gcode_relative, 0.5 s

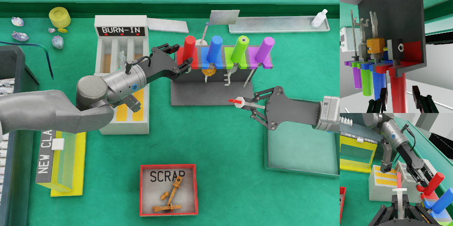R 397 -151 288, 25 96 -14, 90 -18 40, 8. L 550 -27 237, 60 -72 -34, 77 64 0, 42. Camera 155 24 838, 38 -3 -93, -2 -100 2

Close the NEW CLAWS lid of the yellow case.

T1 G91 G1 X0.0 Y0.0 Z0.0 A0.0 B0.0 C0.0 S0.0
T2 G91 G1 X11.6 Y-14.6 Z-7.2 A0.0 B0.0 C0.0 S41.9
